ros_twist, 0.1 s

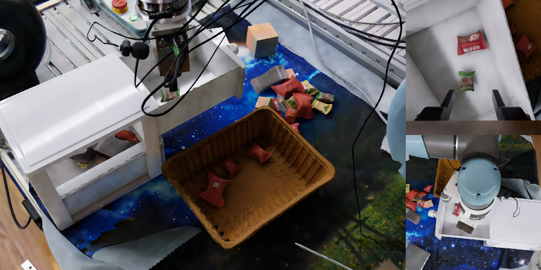R 584 87 175, -9 3 -100, -88 47 9, 53. Camera 123 411 724, 46 -40 -79, -65 -76 1

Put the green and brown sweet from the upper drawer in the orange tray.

twist: {linear: {x: -0.006, y: 0.004, z: -0.116}, angular: {x: 0.00, y: 0.00, z: 0.00}}
gripper: {position: 0.053}
